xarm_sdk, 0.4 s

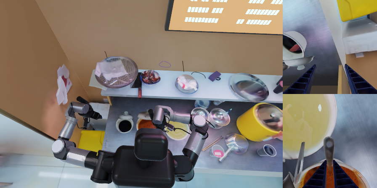R 310 -149 156, -8 -28 -96, -92 38 -4, 15. L 378 398 199, 12 -20 -97, 30 94 -15, 63. Camera -96 19 1336, 54 2 -84, 5 -100 1
right.set_servo_cartesian([310.2, -148.9, 156.1, -177.9, -16.5, -113.1])
right.set_gripper_position(126)
left.set_servo_cartesian([377.8, 397.9, 198.5, -170.9, 10.2, 163.8])
left.set_gripper_position(521)

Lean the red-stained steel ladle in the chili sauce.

right.set_servo_cartesian([310.2, -150.0, 155.3, -177.9, -16.5, -113.1])
right.set_gripper_position(276)
left.set_servo_cartesian([377.7, 397.9, 198.3, -170.9, 10.2, 163.8])
left.set_gripper_position(526)
